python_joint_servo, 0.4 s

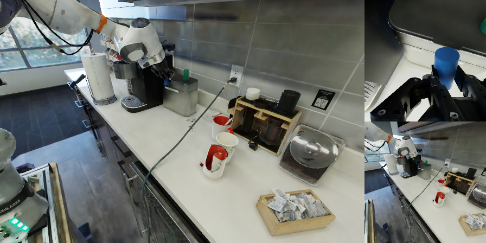R joints 45 18 -35 -105 41 150 135, 735 177 235, 51 30 -81, 47 -88 -3, 29. Camera 246 -573 521, 53 65 -54, 78 -62 1
arm.servo_j([0.780, 0.317, -0.614, -1.827, 0.719, 2.625, 2.356])
arm.gripper.move(0.029)

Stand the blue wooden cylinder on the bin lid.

arm.servo_j([0.692, 0.301, -0.431, -1.810, 1.150, 2.864, 1.966])
arm.gripper.move(0.000)
